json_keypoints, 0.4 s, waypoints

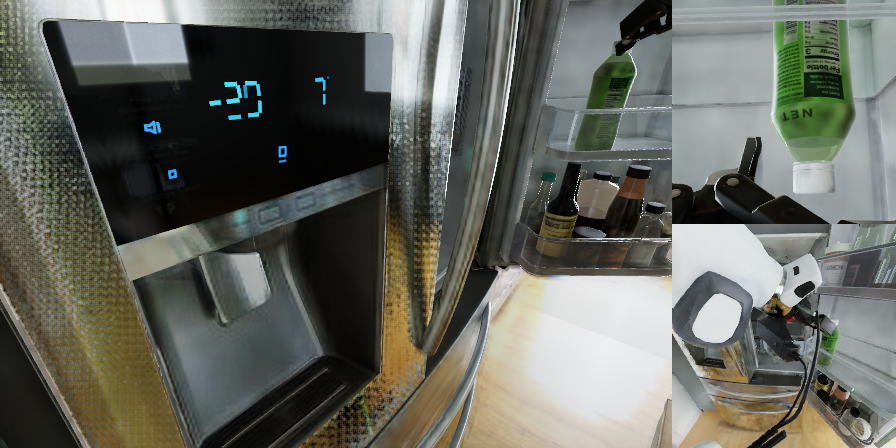R 366 -257 502, 55 -61 -58, 74 67 0, 88. Camera 265 552 498, 66 -62 -43, -69 -72 -3
{"arm": {"points": [300.6, -183.8, 570.9, 326.5, -292.8, 502.0, 406.2, -220.5, 501.7]}}

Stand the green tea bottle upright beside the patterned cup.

{"arm": {"points": [355.8, -258.7, 509.1, 381.8, -367.6, 440.3, 461.4, -295.5, 440.0]}}
